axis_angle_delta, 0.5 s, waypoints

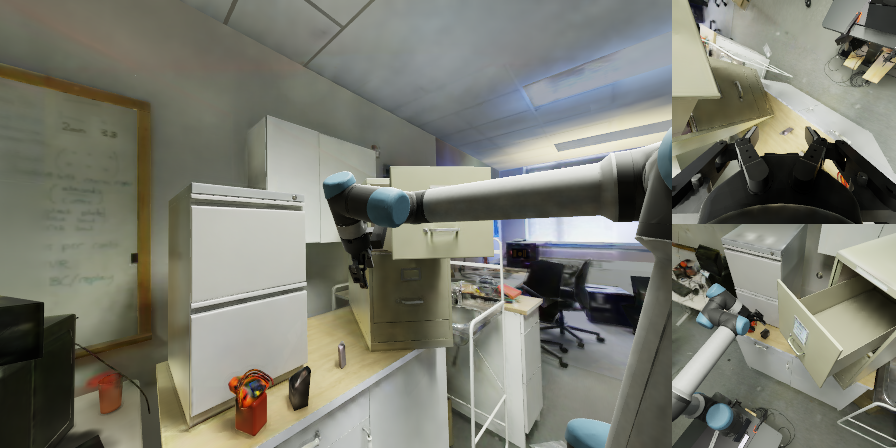R 456 45 414, 25 -52 -81, -42 70 -58, 72. Camera -33 511 543, 81 -59 3, -59 -81 -2

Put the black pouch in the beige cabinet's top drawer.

position: 11.5 11.2 -13.6; rotation: 0.69 -0.18 -0.70 42.1; gripper: 7.2
